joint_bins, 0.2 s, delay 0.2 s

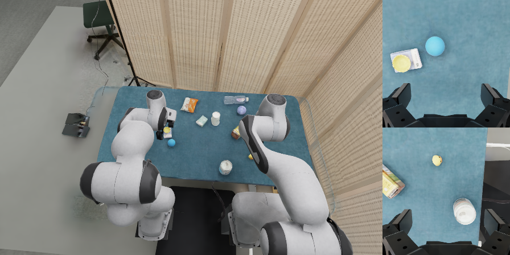R joints 0 -40 1 -153 0 112 45, 330 -246 319, -1 -2 -100, -100 -1 1, 85. L joints 0 -18 -1 -152 0 132 46, 393 242 214, -3 0 -100, -100 3 3, 85. Camera -167 49 1265, 50 2 -87, 7 -100 1

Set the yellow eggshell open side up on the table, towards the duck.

128 128 128 128 128 128 128 255 128 149 128 136 128 141 128 255
